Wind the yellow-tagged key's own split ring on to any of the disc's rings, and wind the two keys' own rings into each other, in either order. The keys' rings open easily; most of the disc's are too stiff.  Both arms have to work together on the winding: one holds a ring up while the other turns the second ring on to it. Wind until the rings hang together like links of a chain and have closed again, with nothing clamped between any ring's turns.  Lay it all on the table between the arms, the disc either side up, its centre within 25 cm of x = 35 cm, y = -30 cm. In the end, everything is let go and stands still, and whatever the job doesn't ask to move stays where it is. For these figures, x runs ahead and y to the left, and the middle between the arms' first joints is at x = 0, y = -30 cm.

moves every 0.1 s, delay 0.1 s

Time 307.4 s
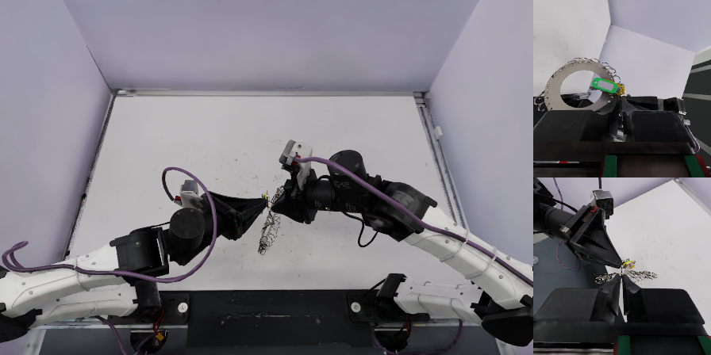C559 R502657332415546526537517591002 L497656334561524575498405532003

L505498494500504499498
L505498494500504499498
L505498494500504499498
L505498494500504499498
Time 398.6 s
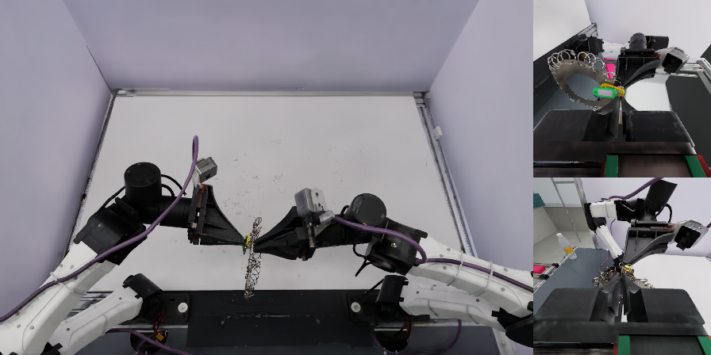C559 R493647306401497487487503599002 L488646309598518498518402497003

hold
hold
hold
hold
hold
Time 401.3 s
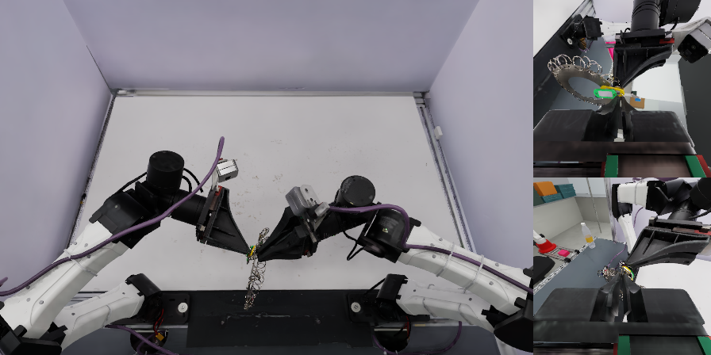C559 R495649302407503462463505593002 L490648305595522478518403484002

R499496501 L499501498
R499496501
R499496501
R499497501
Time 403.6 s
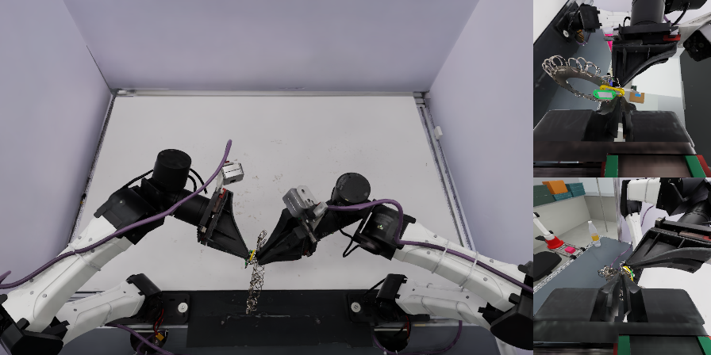C559 R495650300411504454454506589002 L490648303593523470519403484002

R503498497497490497499 L503501493504507498499
R503498499498494497499 L503501495504505498499
R502497500499497498499 L502500496503503499499
R502497501 L501499497503502499499
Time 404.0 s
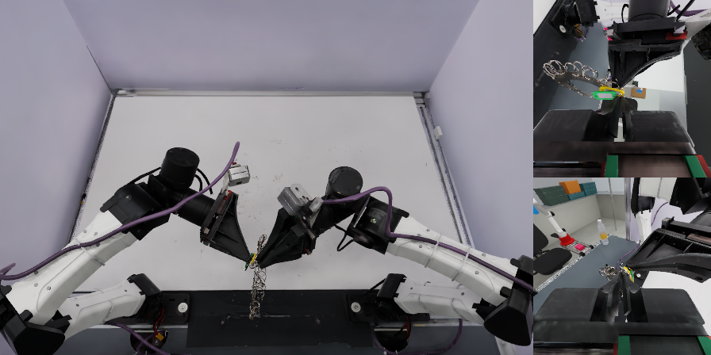C559 R495650299416504446446509584002 L491649302591523465518403482002

R502497501 L501500498502502499499
R502497501 L501501498
R502498501 L501501498
R501498501 L501501498
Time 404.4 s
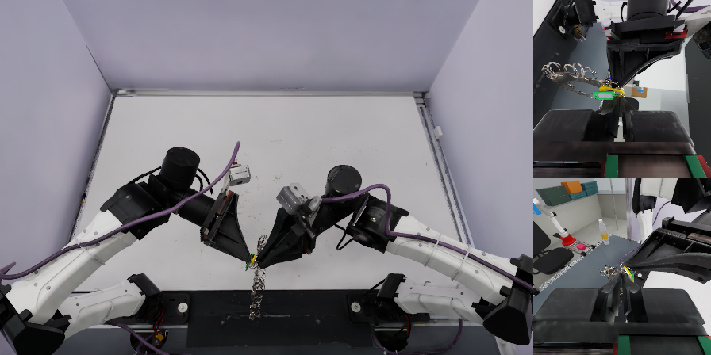C559 R495650299417505444445511583002 L491649301591523465517403480002

R501498502
R500497502
R500498502
R500498502
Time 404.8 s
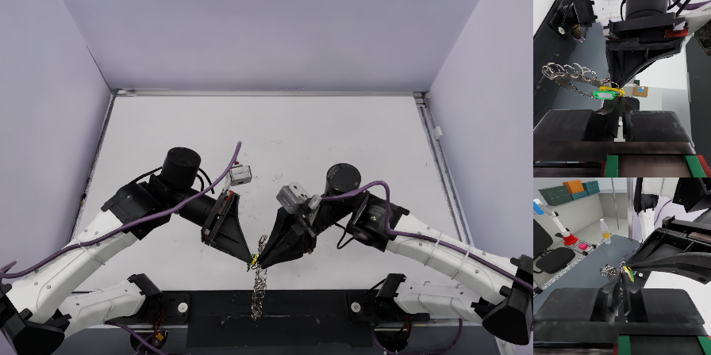C559 R496650299417506444445511582002 L492648301591523464516404479002

R499498502
R499498501
R499498501
R499499501
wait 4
L500501499
L500501498
L500501497
L500501497
L500501497
L500501497
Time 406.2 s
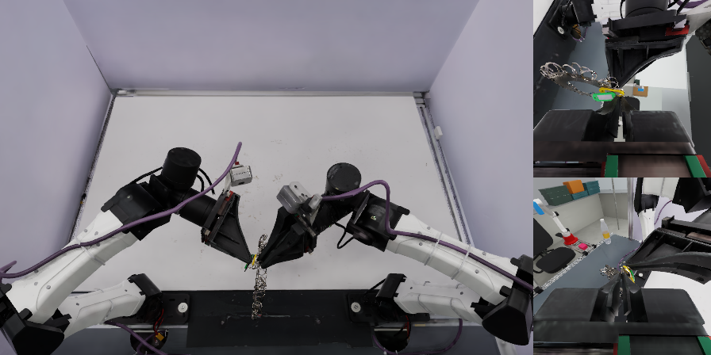C559 R496650299418505444444511582002 L492648301590523464516404479002

L500501497
R499499501 L500501498
R499499502 L500501498
R499499502 L500501498
R499499502 L500501498
R499499501 L500501498
R499499501 L500501498
R499499501 L500501498
R499499502 L501500498
R499499502 L502500498
R499499501 L503499499
R499499502 L504499499
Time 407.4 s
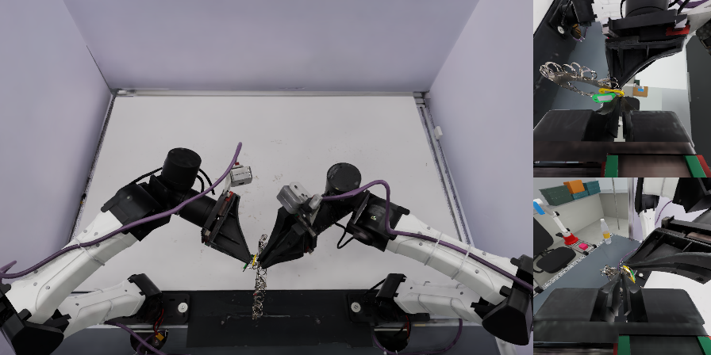C559 R496650299418505443444511582002 L492648301590523464516404479002

R499499502 L503499500
R498499502 L503499500
R498499502 L503499500
R498499502 L503499500
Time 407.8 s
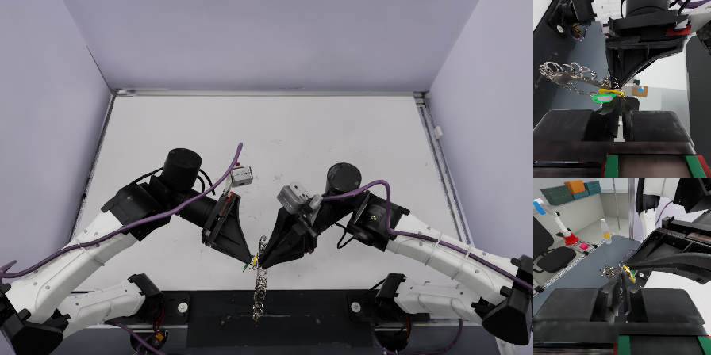C559 R496650299418505443444511582002 L492648300590523464516403480002

R498500502 L503499500
R498499502 L503499500
R498500503 L503499500
R498500503 L503499500
R498500503 L503499501
R498500503 L502499501
R499500503498502499499 L502499501
R499500503497502498499 L502499501
R500500504495502497499 L502499501
R501500504494502496499 L502499501
R501500505494502496499 L502499501
R502501505493502496499 L502500500
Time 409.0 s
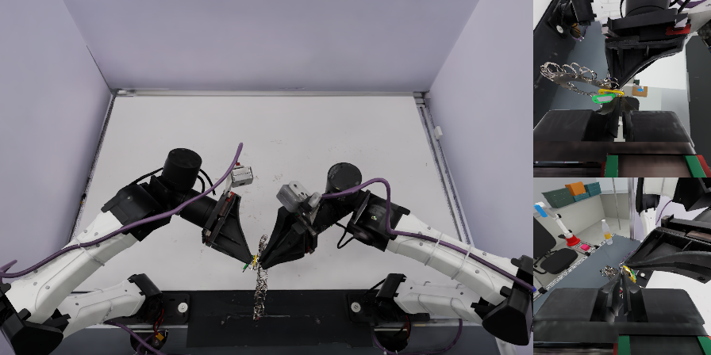C559 R496650299418505443444514582002 L492648300590523464516403480002

R501501505495501497499
R501501504496501498499
R501501504498501498499
R500502504
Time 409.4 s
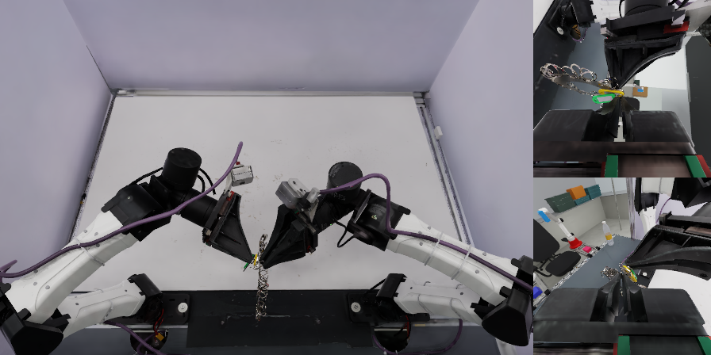C559 R497649299418505444445519582002 L492648301591523464516403479002

R500502504
R500502504
R500502504
R500502504
R500502503
R500502503
R499502503500501500499
R498502502502501501499
R497502502504501503499
R496502502506501504499
R495503501507501505499
R495503501508501506499
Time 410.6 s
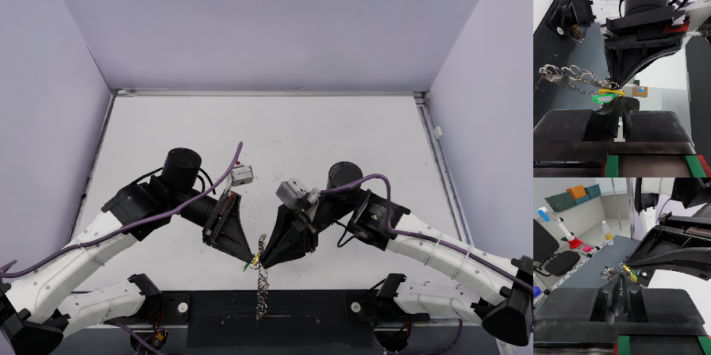C559 R497649299418505443445517582002 L492648301591523464516403479002

R494503500509501506499
R493503500509501506499
R493503500508501505499
R494503502505502504499 L502501501
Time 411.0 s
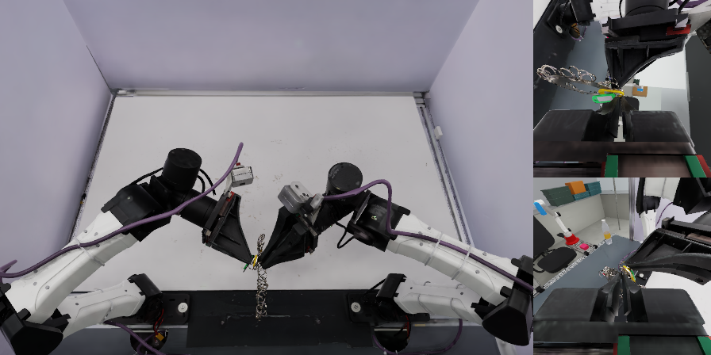C559 R496649298418505443443510582002 L492648300590522463516403480002

R494503502504503502499 L502501502
R494503503503503502499 L502501502
R495503502502503502499 L502501502
R495503503502503501499 L502501502
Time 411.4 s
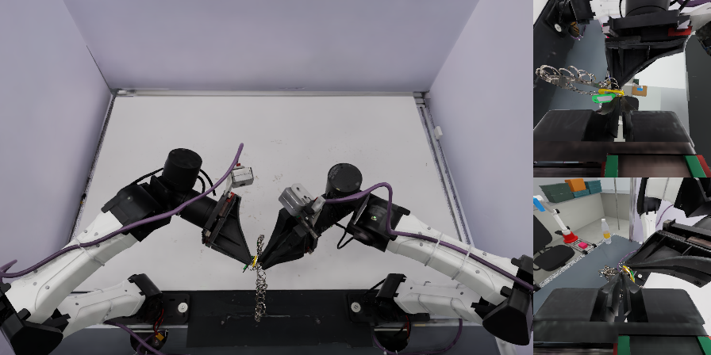C559 R496649298419505442443507582002 L492648300590522463516403480002

R495503502502503501499 L502501502
R495503502502503501499 L502501502
R495504502502503501499 L502501503
R495505502502503501499 L502501503
R495505502502503501499 L502501502
R495506502502503501499 L502501503
R495506502501503501499 L502501503
R495506503501503501499 L502501502
R495506503501503501499 L503501503
R495506503501503501499 L503501503
R495506503501503501499 L503501503
R495506503501503501499 L503501503
R495506503501503501499 L503501503
R495506503501503501499 L503501503
R495508502501503500499 L503501503
R496509502500503499499 L503501503
R496510502500503498499 L503501503
R496512502499503497499 L503501503
R496512502499503497499 L503501503
R496511502499503497499 L503501503
R496511502499503497499 L503501503
R496512502499503497499 L503501503
R496511502499503497499 L503501503
R496511502499503497499 L503501503
R496512502499503497499 L503501503
R496512502499503497499 L502501503
R497513502499503496499 L502501503
R497514502498503495499 L503501503
R497515502498504495499 L503501503
R497517502497504494499 L503501503
R498518502497504493499 L503501503
R498520502496504492499 L503501503
R498520502496504492499 L503501503
R498519502496504492499 L502501503
R498519502496504492499 L502501503
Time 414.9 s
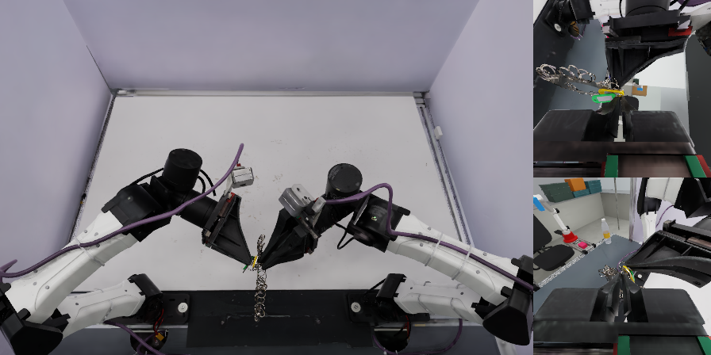C559 R496649298419505442443507582002 L492648300590522463516403480002

R497519502496504492499 L502501503
R498518501497503493499 L502500503
R498517502497503494499 L502499502
R498516502497502494499 L502498502
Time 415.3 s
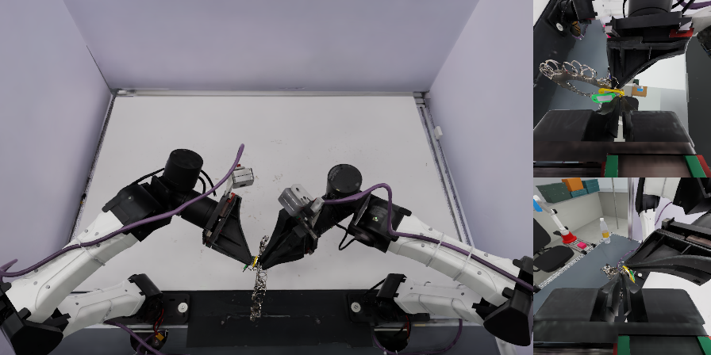C559 R496650298417506444445509583002 L492649300590524463518403481002

R498515502497502495499 L501497501
R497515502497501495499 L501497501
R497514502498501495499 L501496501
R497514501498501495499 L501496501
R497514502498501495499 L501497502502500498499
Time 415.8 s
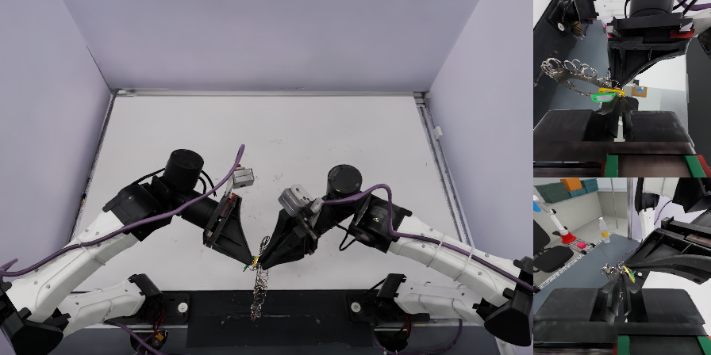C559 R496650299417506445445509583002 L492649300590524464519404481002

R497514502497502495499 L502497503502499498499
R497513503497502495499 L502497503503499498499
R497513503497502496499 L503497504503498498499
R496513503497502496499 L503497505503498498499
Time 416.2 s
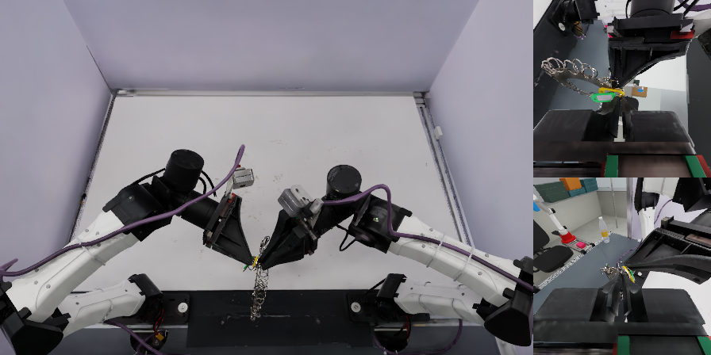C559 R496651299417507445445509583002 L492649300590525464519404481002

R496513503497502496499 L503498506503497498499
R496512503498502496499 L503497506503497498499
R496512503498502496499 L503497505503498498499
R496512503498502496499 L503497505503498498499
R496512503498502496499 L503497505503498498499
R496512503498502496499 L503497505503498498499
R496512503498502496499 L503497505503498498499
R496512503498502496499 L503496505503498498499
R496511503498502496499 L503496505503498498499
R496511503496502499499 L503496505503498497499
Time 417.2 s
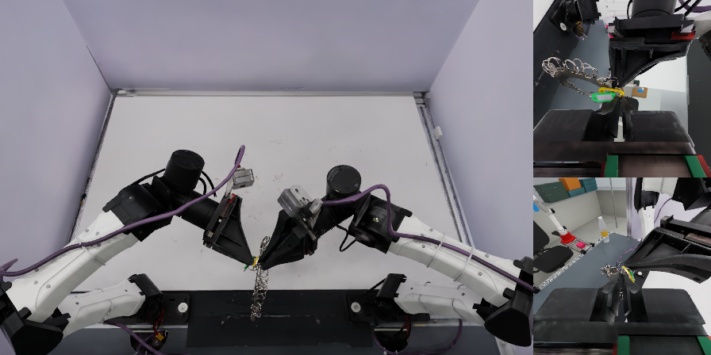C559 R496651299417507445446510584002 L492650300590526464520404481002

R496511503495502501499 L503496505503498497499
R496511503493502503499 L503496505503498497499
R496509502492502504499 L503495505504498497499
R496508502492502505499 L503493505504498496499
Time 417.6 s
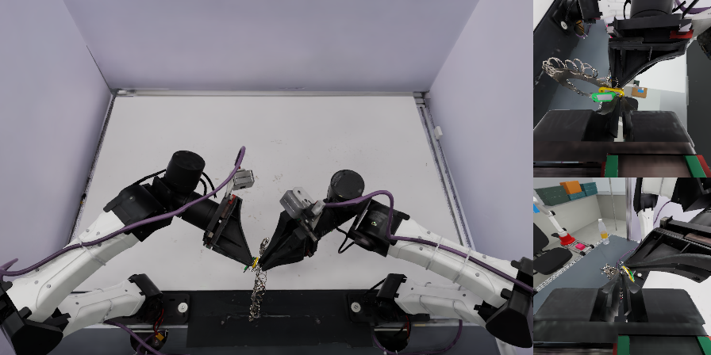C559 R496652298416502446446509584002 L492651300590526464521404482002

R496507503491502505499 L504493506505498496499
R496506503491502505499 L504492506505498495499
R496506504490502504499 L504492506505498495499
R496506504490502504499 L504492507505498495499
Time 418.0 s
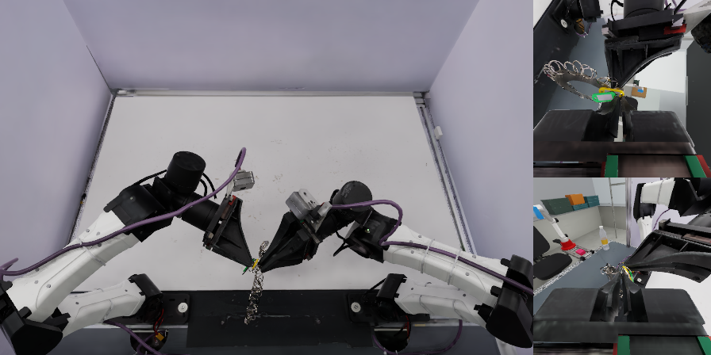C559 R496653298416494446446508584002 L492651300589527464522404483002

R496506504490502504499 L504492507505498495499
R496506505491502502499 L504492507505498495499
R496506505492502500499 L504492507505498495499
R496506505494502498499 L504492507505498495499
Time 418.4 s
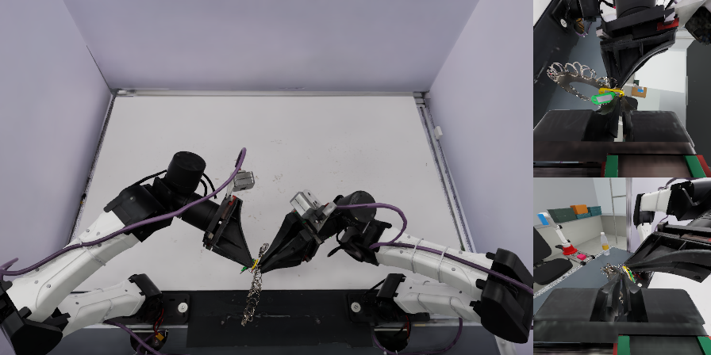C559 R496653298417486446445507583002 L492651300589527464522404483002

R496506505494503497499 L504492508505498495499
R496506505495503497499 L504492508505498495499
R496506505495503497499 L504492508505498496499
R496506505495503497499 L504492508505498496499
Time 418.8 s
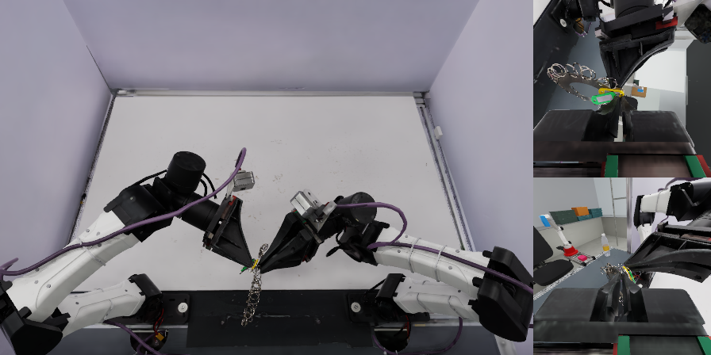C559 R496653298417485446445508583002 L492651300589527464522404483002

R496507505495503497499 L504492508505498496499
R497506506497503495499 L504492508505497496499
R497506506498502492499 L504492508505498495499
R498506506500502489499 L504492508505498496499
R498506506502501488499 L504492507505498495499
R498506507503501487499 L503492507505498496499
R499506507504500487499 L503493507505498496499
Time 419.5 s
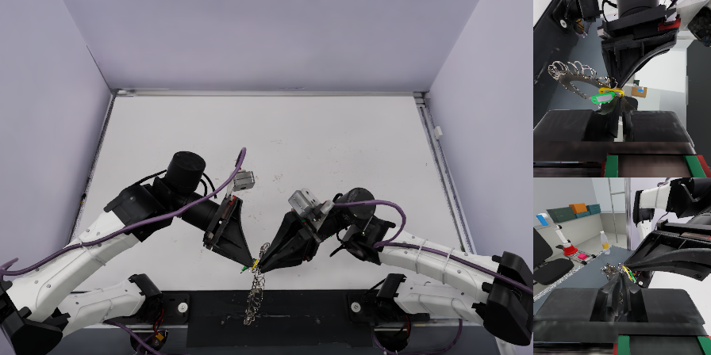C559 R496652298416490447446510583002 L492651300589526464521404482002

R499506507505500487499 L503493507504498496499
R500506507505500488499 L503493507504498496499
R500506507506500489499 L503493507504498496499
R501506507506500489499 L503493506504498496499
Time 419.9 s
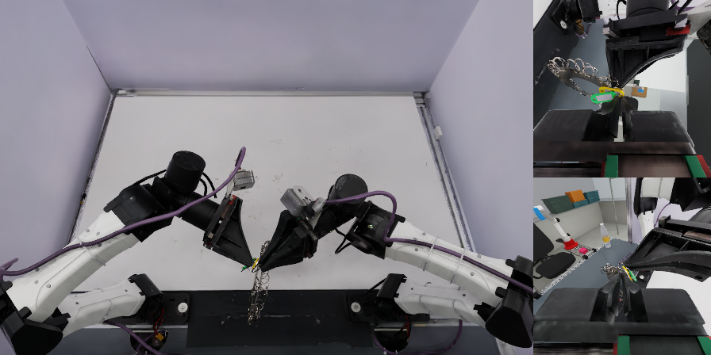C559 R496652298416501445446513583002 L492651300590526464521404482002

R500507506505500492499 L503494506504498497499
R500508506503500494499 L503494505503498497499
R499508505502500497499 L502494505503498498499
R499507505501501497499 L502494504503498497499
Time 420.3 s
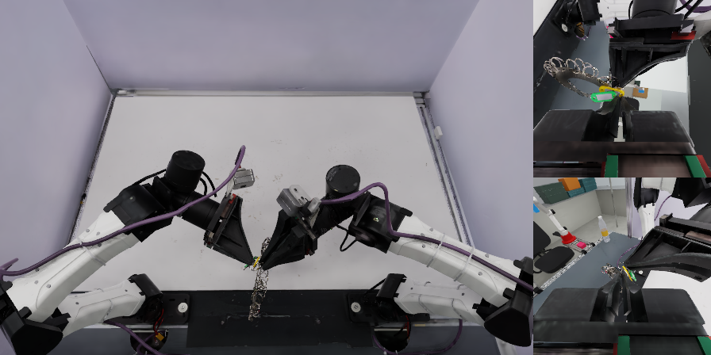C559 R497652299417508446447512584002 L493650301590526465520404481002

R499506504 L502493503502499497499
R499505504499500497499 L502493503502499497499
R499505504 L502493503502499497499
R499505503 L501492503502499497499
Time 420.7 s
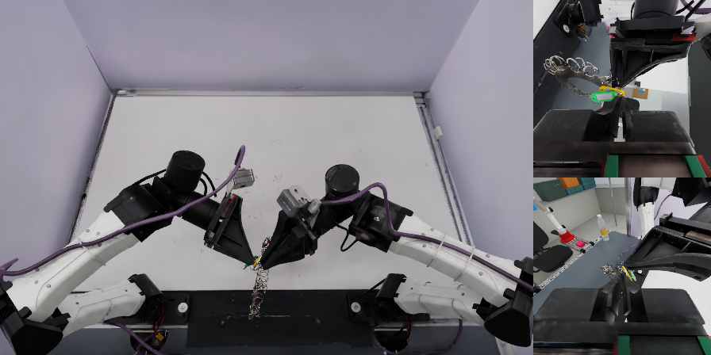C559 R497652299416509446447511584002 L493651301590527466521404480002

R499504504 L501492503502500497499
R500504504 L501492502502500496499
R501504505 L501492502502500496499
R502503505 L501492502502500496499
R503502505 L501491502502500496499
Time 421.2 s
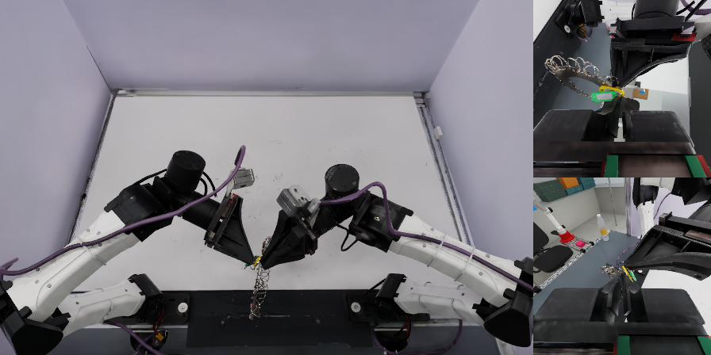C559 R497653299416510446447512584002 L493651301590527466522404480002

R503502505 L501491501502500496499
R503501504 L500490500502501496499
R503500503 L500490499501502495499
R502500503 L500489498501502495499
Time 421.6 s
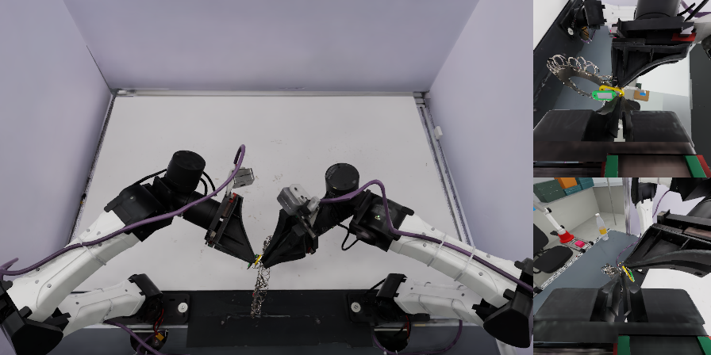C559 R497653300416510447448513585002 L493652302590528468523405480002

R502499502 L500489498501502495499
R502499502 L499489498501502495499
R502499502 L499489498501502495499
R502499502 L499489498501503495499
R502499502 L499489498501503495499
R503498501 L499488498501503495499
R503498500 L499488497501503495499
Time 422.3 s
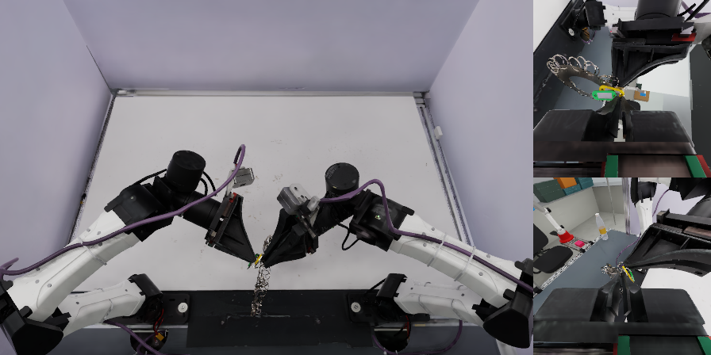C559 R497653301416511447449513585002 L493652302591529469523405480002

R504497499 L499488497501503495499
R505496498 L499488497501503495499
R506495497 L499488497501503495499
R506495497 L499488497501503495499
R506495497 L499488497501502495499
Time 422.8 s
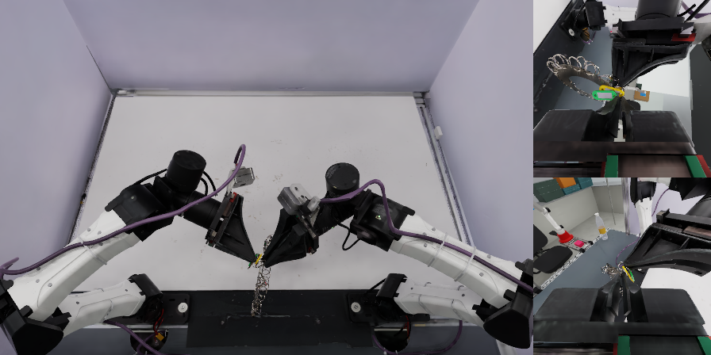C559 R497653301415511448449513585002 L493652302591529469523405480002

R506495496499497500499 L499489497500502495499
R505496496499497500499 L498490497500502496499
R505498496499497499499 L498492497500502497499
R504500496498496499499 L498494497
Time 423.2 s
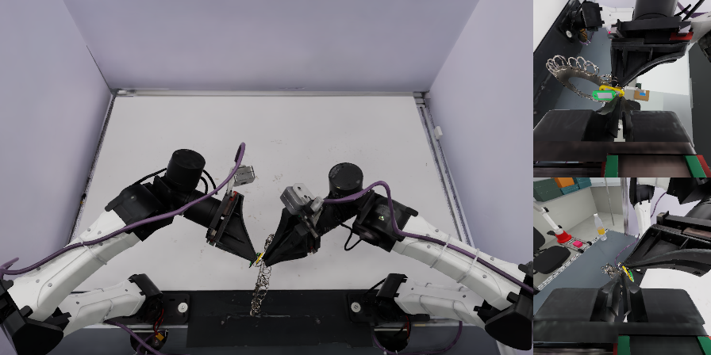C559 R498652301415510449450511586002 L494651302591526468520404479002

R504501496498496499499 L498495496
R504502496498496498499 L498496497
R504502496498496498499 L498496496
R504502496498496498499 L497497496
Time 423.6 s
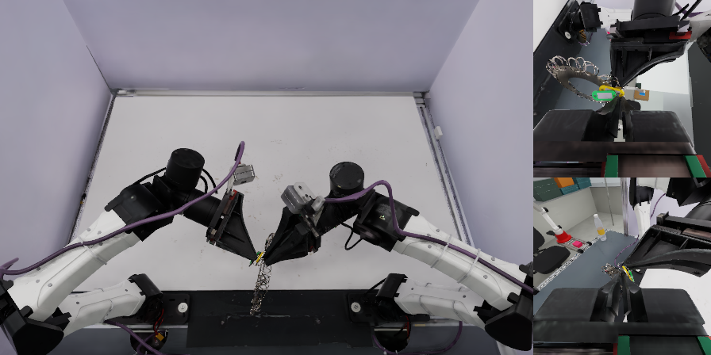C559 R498651301415510449450511586002 L494650303591525468519404479002

R504503495498497499499 L497497496
R503503495498497499499 L497498496
R503503496498498499499 L497497496
R503503496498498499499 L497497496
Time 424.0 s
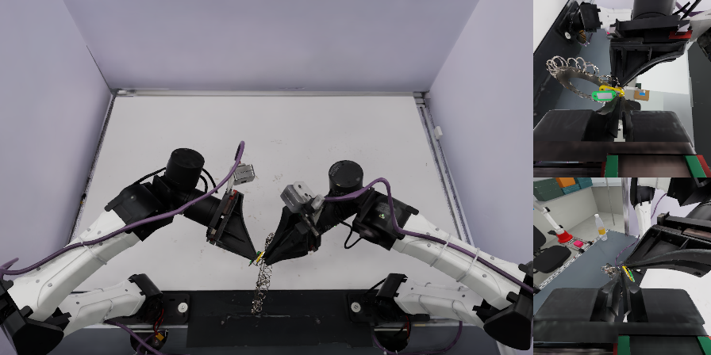C559 R498651301415510448449511585002 L494650303591525468519404478002

R503503496498498499499 L497498496
R503504496498498498499 L498498496
R503504496498498498499 L498499496
R503504496498498498499 L498499497
R502504496499498497499 L498499496
R500505497500498495499 L498499496
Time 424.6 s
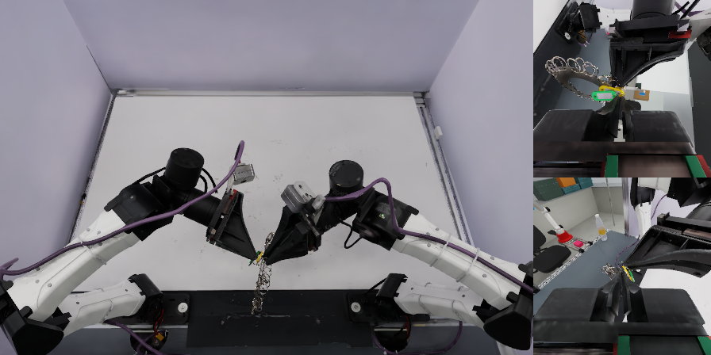C559 R498651301415510448449510585002 L494650303591525468519404478002

R499505497500498494499 L498499496
R499505497501498493499 L498499497
R498506497502499493499 L498499497
R497507498502499493499 L498500497
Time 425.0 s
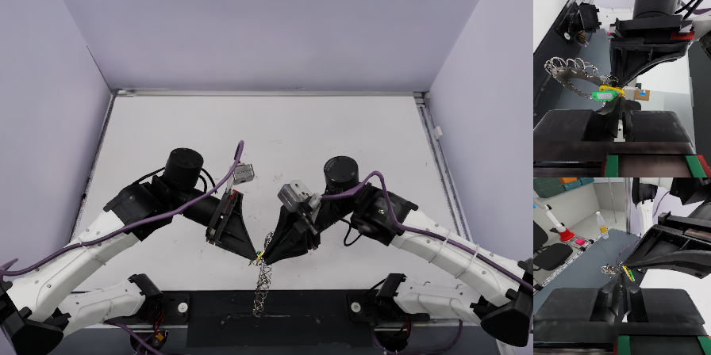C559 R498651301417513446447512584002 L494649303591525468518404478002

R496508498503500493499 L498501497
R495510499503501493499 L499501498
R495510500504501493499
R494510502504502493499
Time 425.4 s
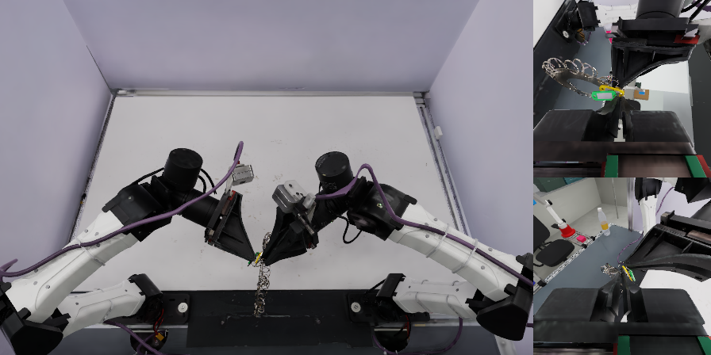C559 R497650300419518444445512583002 L493649302591525467519404479002

R495510503503502494499
R495510503503503495499
R496510503503504496499 L501501502
R496510503502504496499 L501501502
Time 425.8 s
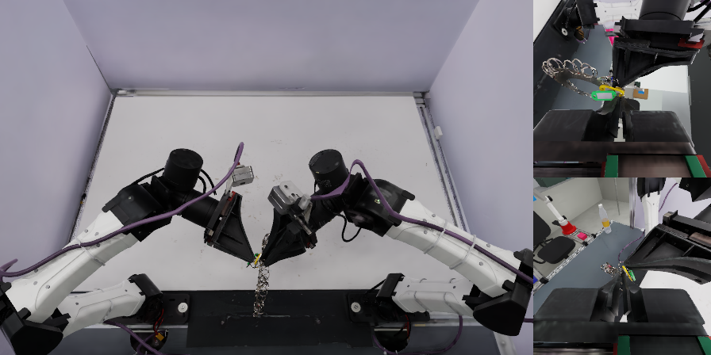C559 R497650300420520443444513582002 L493649301591525466519404480002

R496510503502504496499 L501501502
R496510503502504496499 L501501502
R496510504502504496499 L501501502
R496510505501504496499 L501500502
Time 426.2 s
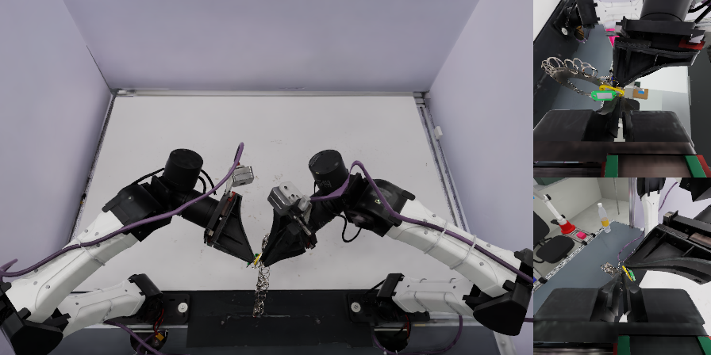C559 R497651300420521444445512583002 L493649301591525466519404480002

R497509505501504497499 L502500502
R497508505500504497499 L502499502
R497508505500504497499 L502499502
R497508505500504497499 L502499502
R496507506501504498499 L502500503
R495506506501504499499 L502501504
R495505507502504499499 L503502504501498500499
R494504507502504500499 L503503505
R493503508503504501499 L503504506502497501499
R493502508503504501499 L504505506502497501499
R493502508503504501499 L504505506502497501499
R493502508503504501499 L504505506502497501499
R493502508503504501499 L504505506502497501499
R493502508503504501499 L504505506502497501499
R493502508503504501499 L504505506501497501499
R493502508503504501499 L504505506501497501499
R493502508503504501499 L504505506501497501499
R493502508503504501499 L504505506501497501499
R492500509504504502499 L504506506501497501499
R492498509504504503499 L504507506501497502499
R491497510505504504499 L504508507501497502499
R490495511506504505499 L504509507501497503499
R490493511506504506499 L504511507500496503499
R489492511507504507499 L504512507500496504499
R489492511507504507499 L504512507500496504499
R489492511507504507499 L504512507500496504499
R489492511507504507499 L504512507500496504499
R489492511507504507499 L504512507500496504499
R489492511507504507499 L504512507500496504499
R489492511507504507499 L504512507500496504499
R489492511507504507499 L504512507500496504499
R489492511507504507499 L504512507500496504499
R488491512508505507499 L504512507500496504499
R487490513508505508499 L504513507500496504499
R487489514509506508499 L504514507500496504499
R486488516509506509499 L504514506500497505499
R485487517510507510499 L504515506499497505499
R484486518511507510499 L504515506499497505499
R484486518511507510499 L504515506499497505499
R484486518511507510499 L504515506499497505499
R484486518511507510499 L504515506499497505499
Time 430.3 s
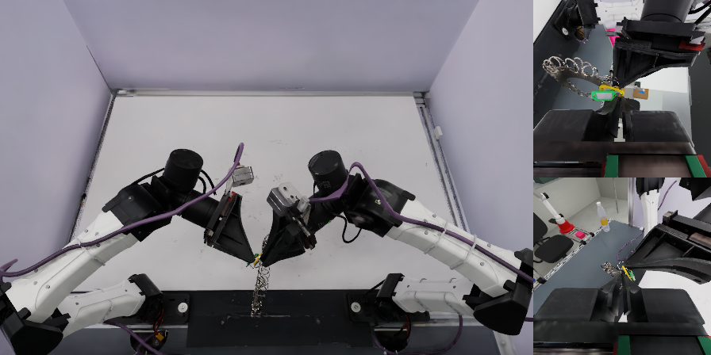C559 R497651300420522444445511583002 L493649301591525466519404479002

R484486518511507510499 L504515506499497505499
R484486518511507510499 L504515506499497505499
R484486518511507510499 L504515506499497505499
R484486518511507510499 L504515506499497505499
R484486518511507510499 L504515506499497505499
R485488517510505509499 L504514505499498505499
R486489516509503508499 L504513505499499505499
R486491515508502508499 L504511505499501504499
R487491513507500507499 L504510504500502504499
R488491512507499508499 L503508503500502504499
R488490511506497508499 L503505503500502503499
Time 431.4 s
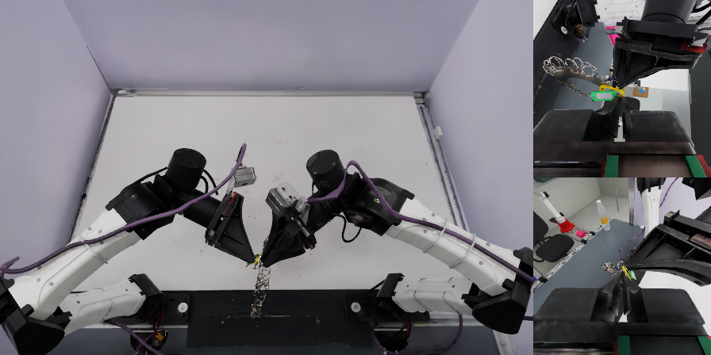C559 R497651300421524443445513582002 L493650301590525463518404479002

R489490510506496508499 L502504503501502503499
R490492509505496507499 L502503503501503503499
R491493508505495507499 L502502503501503502499
R491496508504495507499 L502501502501503502499
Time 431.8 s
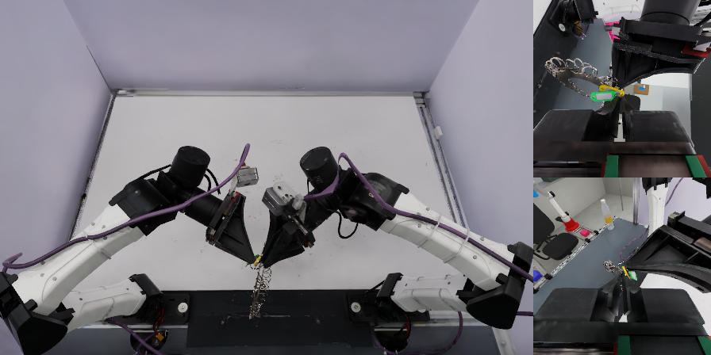C559 R497651299424524440441515580002 L493650301588525461518404478002

R491498508504495506499 L502499502501504501499
R492498507503495506499 L501498501501504501499
R491498508504497506499 L502497501501503500499
R491499508504498506499 L501497501
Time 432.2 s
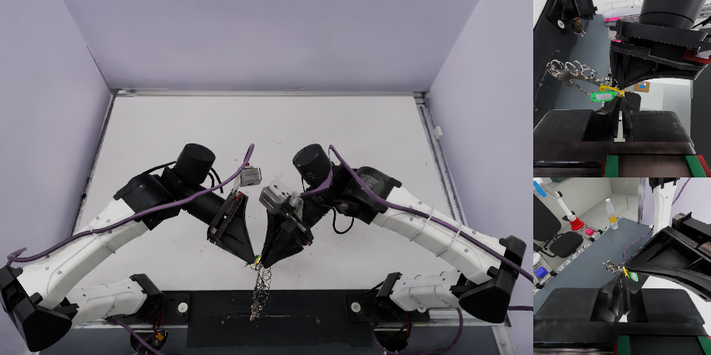C559 R497652299428523435437517576002 L493650301587527458518404477002

R491499508504499506499 L501497501
R491498508504500505499 L501497501
R491498508504500505499 L502497501
R491498508504500505499 L502497501
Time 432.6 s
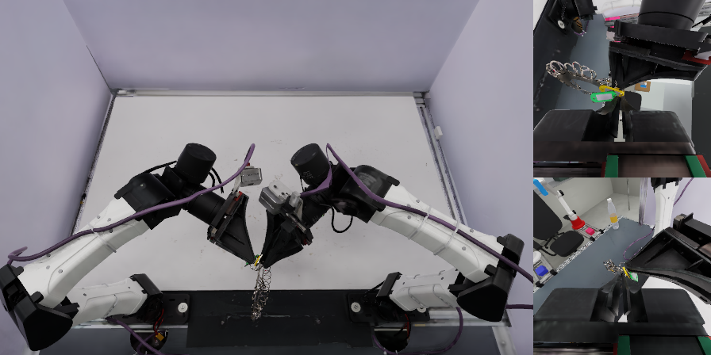C559 R497652299428523434437517575002 L493650301587527458518404477002

R491498508504500505499 L501497501
R491498508504500505499 L501497501
R491498508504500505499 L502497501498501502499
R491498508504500506499 L502497501496502505499
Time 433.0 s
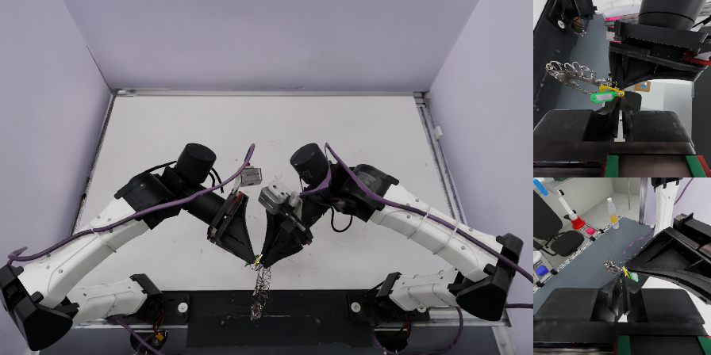C559 R497652299428523434436517575002 L493650301587527458518404477002

R491498508504501506499 L502497502494502507499
R491499508504501506499 L502498501493502508499
R491499508504501505499 L502499501493502508499
R490500508504500505499 L501500501493502508499
